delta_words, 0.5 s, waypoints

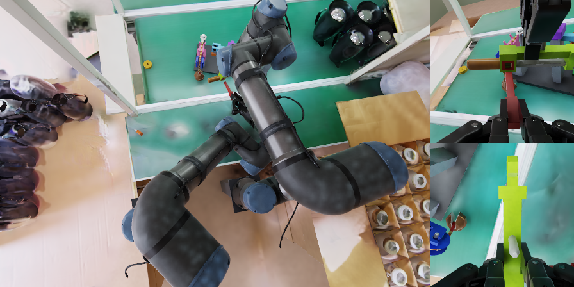R 131 764 422, -23 97 -11, 43 0 -90, 18. L 144 765 313, -49 46 74, 87 27 40, 13. Camera 994, 8 99 15, 100 -8 0

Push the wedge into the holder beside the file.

R right 0 close 18 L left 5 up 2 away 12 tipnear 1 close 13
